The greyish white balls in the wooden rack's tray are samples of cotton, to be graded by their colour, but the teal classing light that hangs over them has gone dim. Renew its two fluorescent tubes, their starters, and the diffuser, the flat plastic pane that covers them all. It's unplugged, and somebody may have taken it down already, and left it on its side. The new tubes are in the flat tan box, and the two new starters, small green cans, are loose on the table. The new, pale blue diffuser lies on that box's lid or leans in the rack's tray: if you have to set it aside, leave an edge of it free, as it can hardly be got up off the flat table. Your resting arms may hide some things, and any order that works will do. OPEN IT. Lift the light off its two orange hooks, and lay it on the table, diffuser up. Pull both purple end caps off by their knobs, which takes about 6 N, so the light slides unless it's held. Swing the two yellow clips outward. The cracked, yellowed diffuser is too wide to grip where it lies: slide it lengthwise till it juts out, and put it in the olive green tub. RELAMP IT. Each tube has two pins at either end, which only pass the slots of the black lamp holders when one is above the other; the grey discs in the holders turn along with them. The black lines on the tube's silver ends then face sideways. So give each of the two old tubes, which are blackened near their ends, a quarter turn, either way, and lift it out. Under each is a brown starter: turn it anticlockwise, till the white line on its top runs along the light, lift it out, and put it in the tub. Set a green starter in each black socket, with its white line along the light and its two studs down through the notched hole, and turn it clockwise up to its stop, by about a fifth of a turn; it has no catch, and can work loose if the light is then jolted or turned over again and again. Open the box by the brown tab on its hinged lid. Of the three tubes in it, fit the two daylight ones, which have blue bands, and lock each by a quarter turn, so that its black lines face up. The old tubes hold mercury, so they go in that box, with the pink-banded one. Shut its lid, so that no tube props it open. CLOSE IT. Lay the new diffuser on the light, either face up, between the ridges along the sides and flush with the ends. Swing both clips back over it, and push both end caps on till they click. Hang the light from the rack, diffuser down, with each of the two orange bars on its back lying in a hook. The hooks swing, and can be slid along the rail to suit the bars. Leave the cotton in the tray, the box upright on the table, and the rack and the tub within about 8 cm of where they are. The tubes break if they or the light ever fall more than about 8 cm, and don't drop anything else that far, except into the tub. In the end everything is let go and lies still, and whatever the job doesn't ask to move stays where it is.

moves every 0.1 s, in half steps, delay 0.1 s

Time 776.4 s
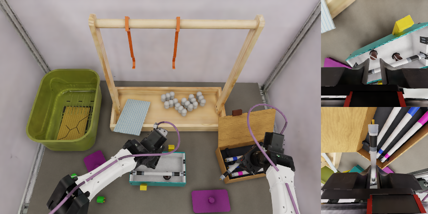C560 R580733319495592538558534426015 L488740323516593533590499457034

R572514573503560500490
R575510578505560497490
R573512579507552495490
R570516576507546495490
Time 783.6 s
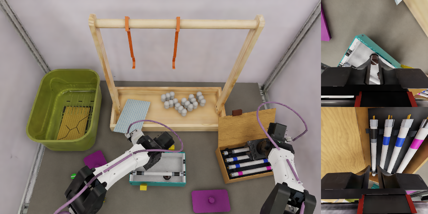C560 R596745337511593536518534408025 L485747324478593529576498565023

L498500496497490503490
L498500496497494503490
hold
hold
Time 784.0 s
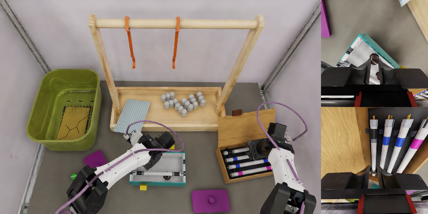C560 R596745337511593536518534408025 L484747324476593527572498569023

L498500499497500503514
hold
hold
L500496500500500500492
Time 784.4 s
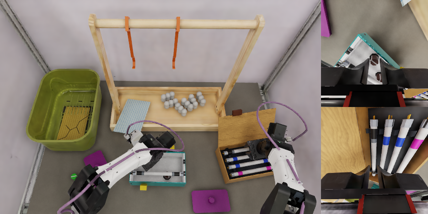C560 R596745337511593536518534408025 L485747324475593526572500570035

L500492500501500498490
L500492500501500498493
L498494499
L498494499
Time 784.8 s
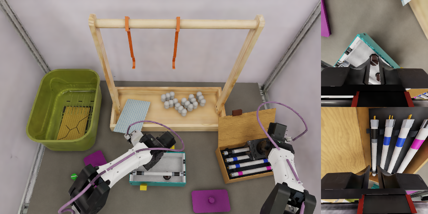C560 R596745338511593536518534408025 L485747324475593526571500570026

L498494499
L498494499
L498494499
L498494499
L498494499
L498494499
L498494499
L498494499
L498496499
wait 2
L498504499
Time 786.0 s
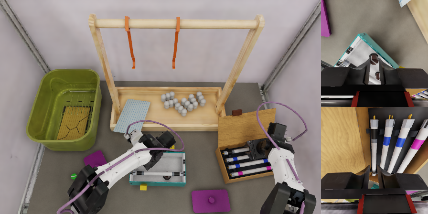C560 R596745338511593536518534408025 L485746324475593527571499570026

L498504499
L498504499
L498504499
hold
L498504499499502502473
L498502499499502502473
L498504499499500502478
L498502499499500502478
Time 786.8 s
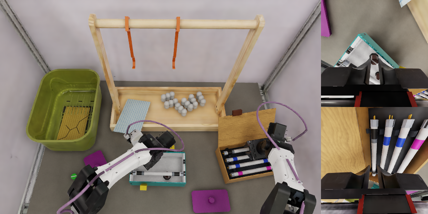C560 R596745338511593536518534408025 L485746324475593527571499570023

L498502499499500502478
L498502499
L498502496
L498502496
L497502497
L497502497
L498502496
L498502496
L497500497
L497498497
L498496499
L498490499501500498490
L498484499
L498486499
L498486499
L500486500
L500486500
L500486500
L500486500
L500486500
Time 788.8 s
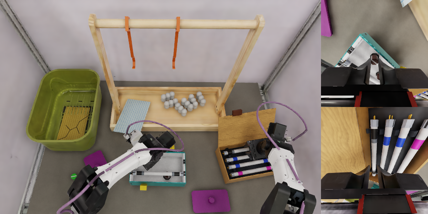C560 R596745338511593536518534408025 L484746324475593527572500570023

L500488500
L502492501
L503496503
L506504505
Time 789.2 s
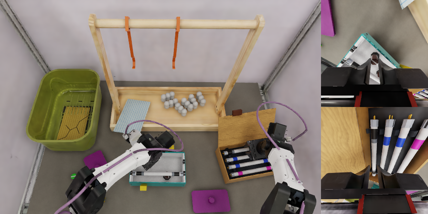C560 R596745338511593536518534408025 L483744323475593527572499570023

L506506505
L506506505
L506504505
L506504505
L506504505
L505504504
L503504503
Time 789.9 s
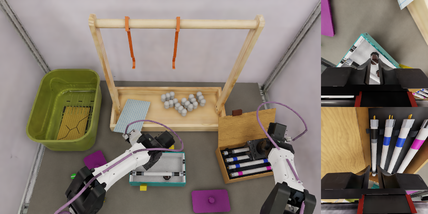C560 R596745338511593536518534408025 L484744323475593527572498570023

L502504501
L502504501
L500504500
L500504500
L500504500
L501504498
L500504500
L500504500
hold
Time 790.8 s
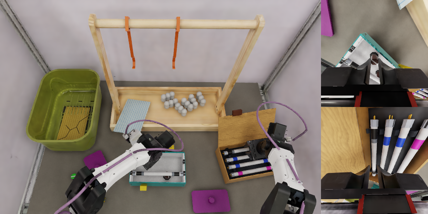C560 R596745338511593536518534408025 L484744323476593528572498570023

hold
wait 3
L487468487495502503490
L473436473488502511490
L472394477490506509490
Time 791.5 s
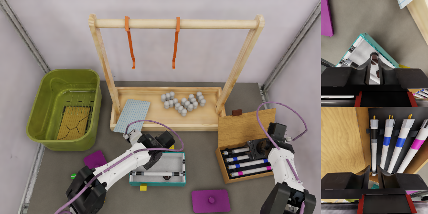C560 R596745338511593536518534408025 L484744323475593527572499570023

L472364484491512508490
L448368501492526504490
L421382510492538501490
L399410512490540502490
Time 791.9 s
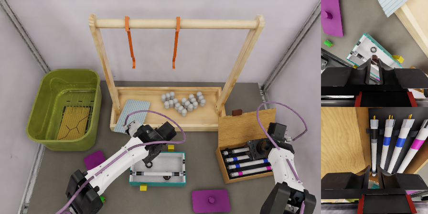C560 R596745338511593536518534408025 L483727325477593528576499565023

L395416517493538499490
L410420514495536496490
L420428512497538495490
L420436514497540495490
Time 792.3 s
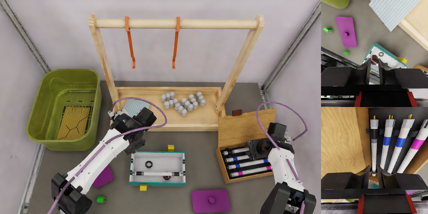C560 R596745338511593536518534408025 L468717330479594528584503554023

L416442516498540493490
L413444517498540493490
L415446518501540493490
L418448518502542491490
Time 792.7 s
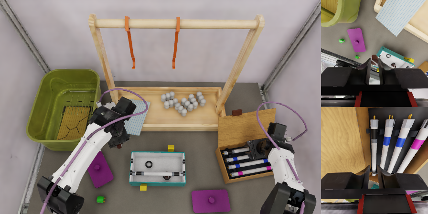C560 R596745338511593536518534408025 L454713334483595525590505542023

L447456511505534491490
L447458513506534492490
L443460518508534491490
L430458525508536491490
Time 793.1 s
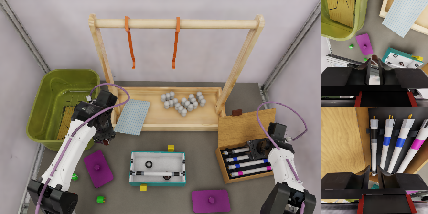C560 R596745338511593536518534408025 L443711336487596524595505530023

L442460522509528492490
L442464522509532492490
L444472521506536492490
L430476525504538493490
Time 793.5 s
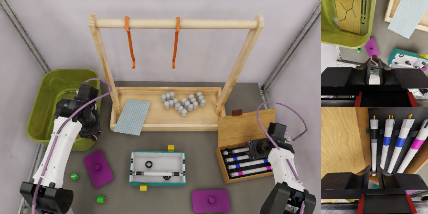C560 R596745338511593536518534408025 L432707339493597525599503517023

L442480522505528494490
L442492522501530496490
L447502521498534496490
L434502526499538494490
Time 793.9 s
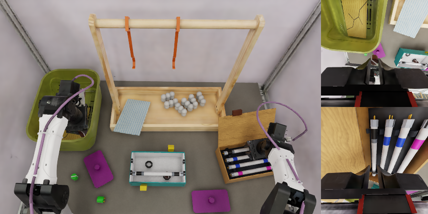C560 R596745338511593536518534408025 L420706343496596526600502507023

L444500521501530496490
L442502520501530496490
L447504523502532494490
L435510532504534495490
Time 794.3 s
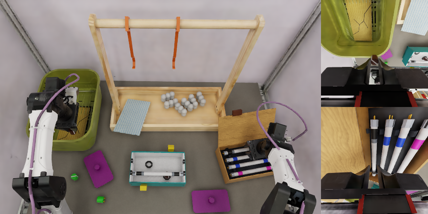C560 R596745338511593536518534408025 L410707347499597525600503495023

L444510524504528495490
L446516528505526497490
L451518537508524496490
L443520549513524497490
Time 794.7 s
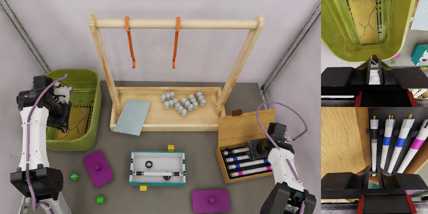C560 R596745338511593536518534408025 L400711349500597524599503487023

L449520546513520497490
L459534549515514497490
L474544554517510498490
L480558561518506497490
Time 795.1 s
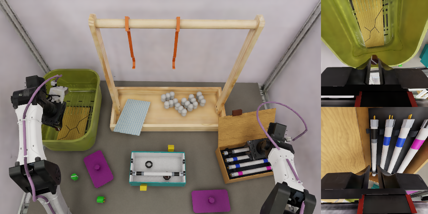C560 R596745338511593536518534408025 L391716354501597525598504481023

L484556554517504496490
L491564552514502496490
L499572548512502495490
L507578545512500495490
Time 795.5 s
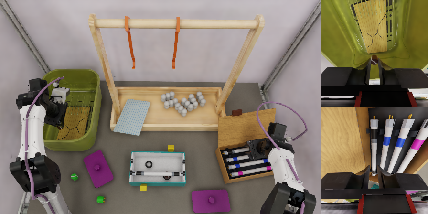C560 R596745338511593536518534408025 L389726359501596527598505481023

L511564540509500495490
L516556531508502494490
L514544524505500494490
L517544514504500493490
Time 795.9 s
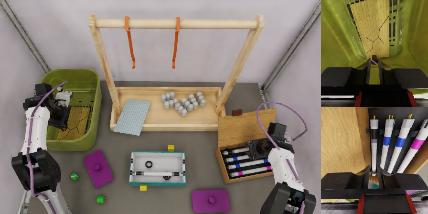C560 R596745338511593536518534408025 L389736361501596527598505481023

L518542510501500493490
L516538508499500492490
L516530508501500493490
L516526508501500493490
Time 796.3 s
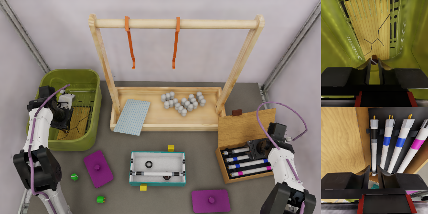C560 R596745338511593536518534408025 L389742361502597525598503480023

L516524506501500493490
L516524506501500493490
L517528504499500492490
L516524503499500492490
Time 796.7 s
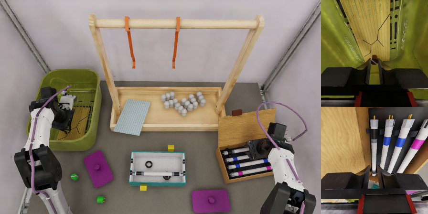C560 R596745338511593536518534408025 L390744361502597524598503480023

L515518504501500493490
L515510504502500494490
L515508504504500493490
L515506504504500493490
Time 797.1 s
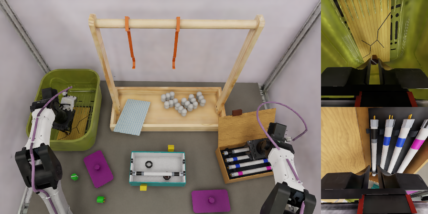C560 R596745338511593536518534408025 L390746361502597523598503480023

L515504504504500493518
L513502506502500494518
L511498506504500495517
L507498504
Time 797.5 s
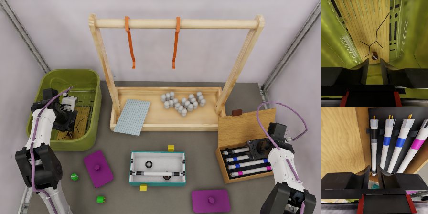C560 R596745338511593536518534408025 L391747361504597523598501480039

L504498501
hold
L500492500
L499492502
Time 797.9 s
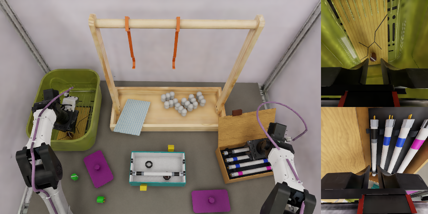C560 R596745338511593536518534408025 L392748362505597524598499480040

L497492500
L497492500
L499492502
L499492502
L499494502
L499494502
L499494502
L499494502
L499494502
L499494502
L499494502
L499494502
L499454470493500499500
L499416439484500497500
L497374425484500497500
L497348422487500497500
L491346430494490498500
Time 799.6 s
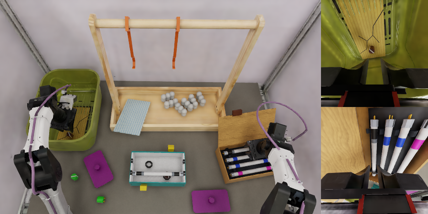C560 R596745338511593536518534408025 L393732357506597522598499481040

L486360436497480500500
L490402443500466500500
L498436449502456501500
L504468446502446501500
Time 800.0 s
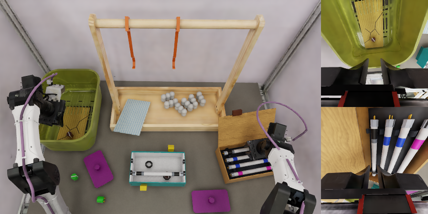C560 R596745338511593536518534408025 L392711352503596529600500491040

L502482444503440503500
L505502444503436503506
L501510452507434504506
L500524453507434504500
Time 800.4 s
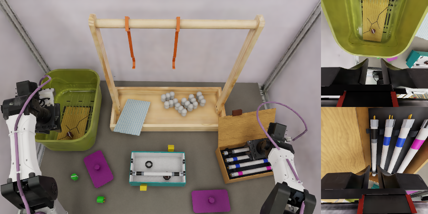C560 R596745338511593536518534408025 L393707342496596529599500514043

L500532456509434505500
L500540459509434505500
L500544459509434505500
L499550460509434505500
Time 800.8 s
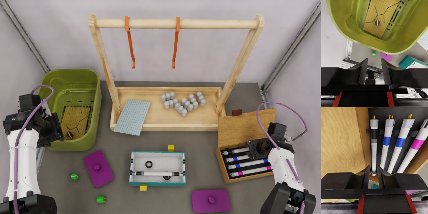C560 R596745338511593536518534408025 L396710332487595529591500542046

L496556461509434505500
L495564462511434506500
L495572462511434506500
L495582465511438506500
